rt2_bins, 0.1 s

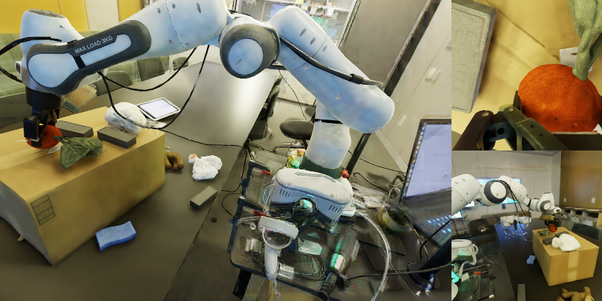R 809 253 303, 24 9 -97, -43 90 -3, 70. Camera 180 661 691, 17 -84 -52, -95 -28 15

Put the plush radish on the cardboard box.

0 128 128 126 128 128 128 149
